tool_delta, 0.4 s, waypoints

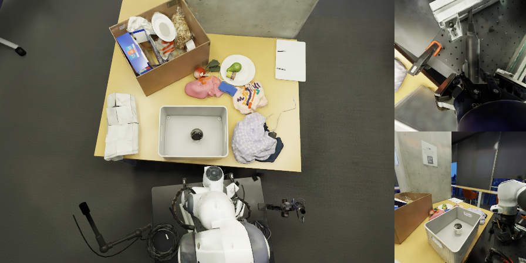R 72 1292 -5, 2 97 -25, -66 -17 -73, 48. Camera 1428, 0 97 25, 100 0 0

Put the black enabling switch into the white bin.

R480506376491504516460
